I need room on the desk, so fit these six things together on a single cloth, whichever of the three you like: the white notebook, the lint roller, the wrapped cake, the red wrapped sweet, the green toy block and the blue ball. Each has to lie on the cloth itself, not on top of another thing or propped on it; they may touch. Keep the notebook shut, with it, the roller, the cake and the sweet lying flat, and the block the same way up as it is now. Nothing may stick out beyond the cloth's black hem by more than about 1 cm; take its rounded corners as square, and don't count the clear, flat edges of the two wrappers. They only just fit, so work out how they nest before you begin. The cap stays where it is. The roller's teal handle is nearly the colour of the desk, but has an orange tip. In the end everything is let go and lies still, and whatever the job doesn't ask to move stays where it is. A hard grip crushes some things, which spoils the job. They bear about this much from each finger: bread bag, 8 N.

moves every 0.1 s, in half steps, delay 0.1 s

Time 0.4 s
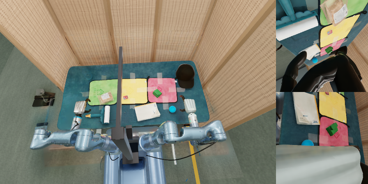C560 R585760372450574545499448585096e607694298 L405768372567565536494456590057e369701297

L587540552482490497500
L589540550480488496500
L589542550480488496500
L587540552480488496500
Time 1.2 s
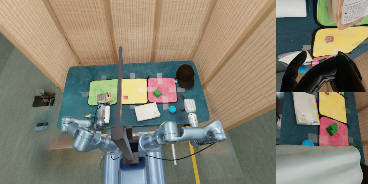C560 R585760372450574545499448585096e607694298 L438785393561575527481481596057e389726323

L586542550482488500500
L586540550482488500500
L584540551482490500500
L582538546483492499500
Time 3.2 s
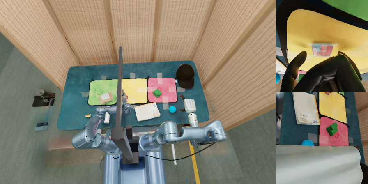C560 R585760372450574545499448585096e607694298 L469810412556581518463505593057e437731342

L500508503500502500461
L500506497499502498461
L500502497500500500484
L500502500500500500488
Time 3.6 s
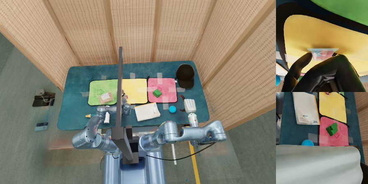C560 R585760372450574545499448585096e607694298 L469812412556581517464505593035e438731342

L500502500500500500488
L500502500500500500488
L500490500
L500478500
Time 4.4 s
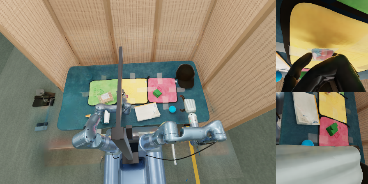C560 R585760372450574545499448585096e607694298 L469806412557581517464505593035e436727345

hold
L498496501
L500496503
L498496504
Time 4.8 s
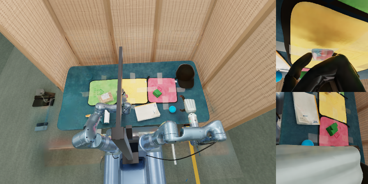C560 R585760372450574545499448585096e607694298 L469806411556581517464505593035e436726345

L497498503
hold
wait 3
L488500523500514500490
L476500545500530500490
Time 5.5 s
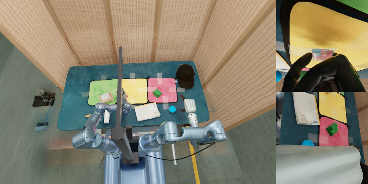C560 R585760372450574545499448585096e607694298 L469806412556581516466505594035e435725346

L465498557502534499490
L468502554500536500490
L472504553500538500490
L469504556500536500490
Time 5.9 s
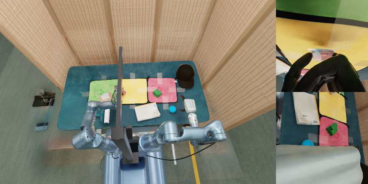C560 R585760372450574545499448585096e607694298 L463806423559581503489505599035e423722347

L469510550500536500490
L473514548499534498490
L484520527497522500490
L498522510500510500490
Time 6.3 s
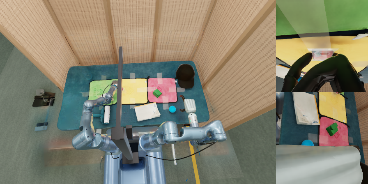C560 R585760372450574545499448585096e607694298 L456808434557581490512504599035e419721347

L515522495499506498490
L506520495
L502512499499500498526
L507506499499502498526
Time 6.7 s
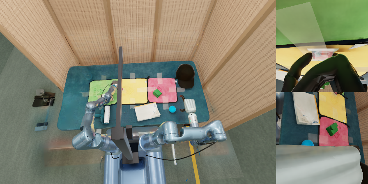C560 R585760372450574545499448585096e607694298 L456811435557581488515505599036e422724346

L506502498500502500515
L506502495500500500505
L506502495
L505502496
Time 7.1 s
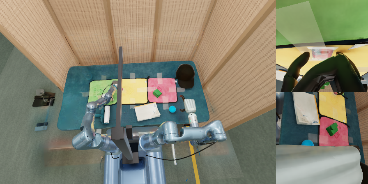C560 R585760372450574545499448585096e607694298 L456811435557581488515504599049e422724346

L503502497
L503502497
L503502497
L503502497
L503502497
L503502497
L503502497
L503502497
L503502497
L503502497
L503502497
L503502497
L503502497
L503502497
R485510492493496495500 L505472496
R471520485486492491500 L506440495
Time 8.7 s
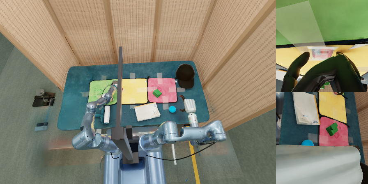C560 R585761372451575544498448586096e607694298 L457811434557581487515505599049e421723346

R462524480484490490500 L508426472503512503540
R463526479484490490500 L517432443504522507540
R463528479481490490500 L530462416502532509524
R463528479482490489500 L532478412504534510508
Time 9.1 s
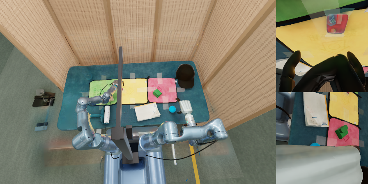C560 R578766368454583533489459590096e607691300 L462798425553582481528505596086e410712348

R465528478482490489500 L534492407504534510505
R463530476482492492500 L536496410505534509500
R463530476484492490500 L535498409505534509500
R464532473482490489500 L535498409504534510500e490482501
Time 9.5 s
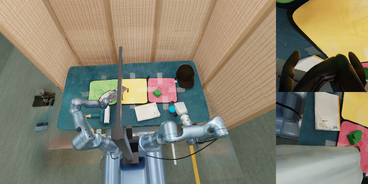C560 R570772363459589519480471594096e607688302 L470797406541586470551505586088e403709346

R465534472481490490500 L536498410502534509500e498478504
R465534472481492490500 L537496412505536509500
R464534470481492490500 L539496411505536509500
R461536470482490492500 L540496409504534510500
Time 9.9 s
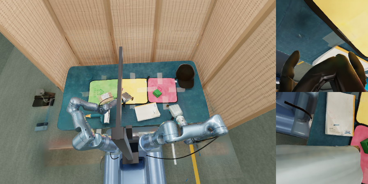C560 R563778358467594505472485595096e607688305 L478797387527589463571508570088e402706346

R463538469482490492500 L539498411504534510500
R461538467482492492500 L540498409504534507500
R461538467482492492500 L542498408504536507500
R460540466482492492500 L543498407504536507500
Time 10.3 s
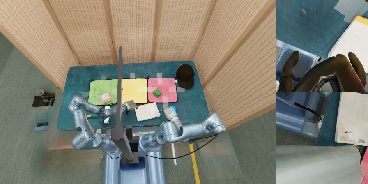C560 R556786352474596492465499594096e606691307 L487797368511591460586511550088e406704349

R463538466482492492500 L542498411502534509500
R464536468483494493500 L539498413501532507500e562488523
R468532472485494495500 L530498434502524506500
R469530474486494496500 L523498451504518505500
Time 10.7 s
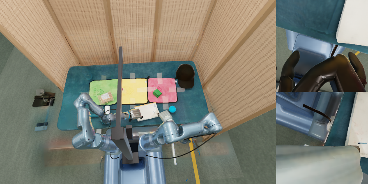C560 R550793346482596480460512591096e605698311 L495797350497592460595516528089e415703352

R481518484492496497500 L512498477501508502500
R491506492 L503498492
hold
hold
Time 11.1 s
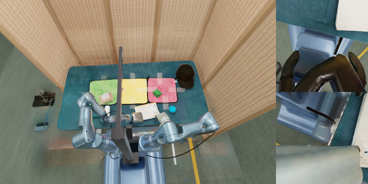C560 R547796343485596475458517589096e604701313 L497797345493592461596517522089e420703354

hold
hold
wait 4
R500520503 L500520503
R500540506 L498542507
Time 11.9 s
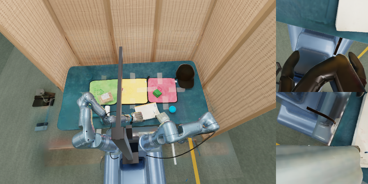C560 R547797343485596475458517589096e604702313 L497797346493592462596517523089e420703353

R498546507 L497548503
R497540505 L500542500
R497532508 L500532503
R495524512 L498526507
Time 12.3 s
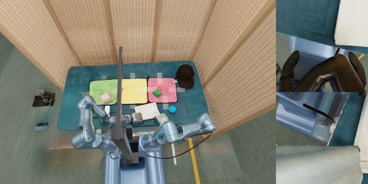C560 R547805344485596475459517589096e603708314 L497805348493592462596517524089e418709352

R495512525 L499514514500498500500
R496506532 L500506518500496500500
R497502545 L504502523501490502500
R496502551 L504502526501486502500
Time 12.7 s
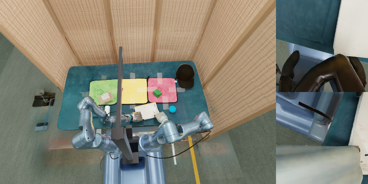C560 R545807349484595475458517589096e601709318 L496808351494592462595517526089e418711351

R493500562 L500500534503482500500
R488500569 L497500542503478500500
R482498574 L491500548503474500500
R478500572 L487500549503474500500
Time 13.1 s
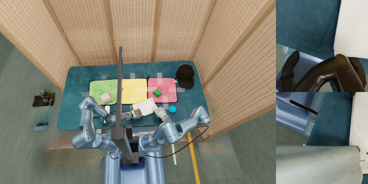C560 R543808361485595475458517589096e597708326 L495808358499593462590517539089e420712351

R472500569 L482500553504474502500
R468500567 L478500554503474503500e508494503
R464500563 L475500556501474502500
R463500558 L470500560503474500500
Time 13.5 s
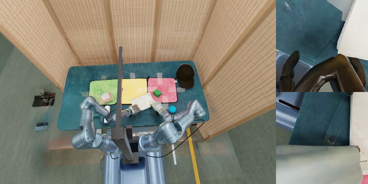C560 R538808375485596475459517589096e591706336 L491808368504593464582517555089e421712351

R463498556 L465498567504472502500
R462498554 L467498566503472503500
R467500547 L473498560503476503500
R471500543 L478498554503480500500
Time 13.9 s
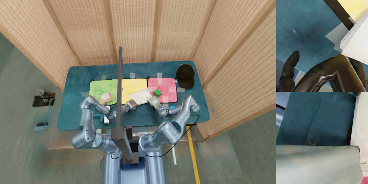C560 R531808386485596475459517589096e584706344 L485808381509594467569517570089e421711352

R484500524 L489500530503488500500
R494498508 L498500510e508496503
L504500499
hold
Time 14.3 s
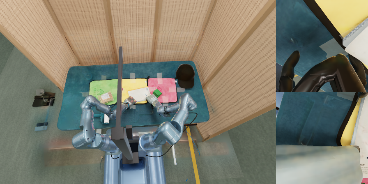C560 R528807390485596475458517589096e581705346 L482807386512594469564517575089e422711352

hold
hold
R501500510 L498502507
R499500520 L497502515
R495498534 L495500528
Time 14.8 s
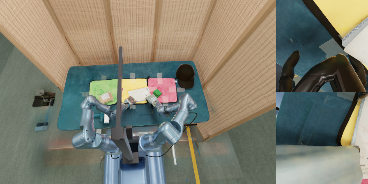C560 R528808391484595474458517589096e580705347 L482808387511594469564517575089e422710352

R490498540 L492498536
R482500547 L486498551
R478500551 L481498561
R472498550 L476496573
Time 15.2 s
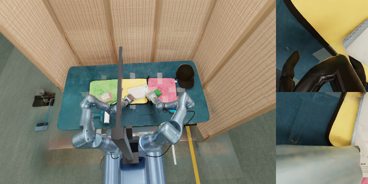C560 R527808399485596475459517589096e576704350 L480808395511594469564517575089e422709352

R471498552 L472498577
R473500545 L477498568
R479500537 L483498554
R486500517 L497498527
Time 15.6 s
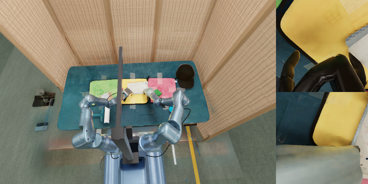C560 R522808409485596475459517589096e570704353 L475808410511595470564517575089e421708353

R494498505 L504500507
L507502496
L506500498
L504500499
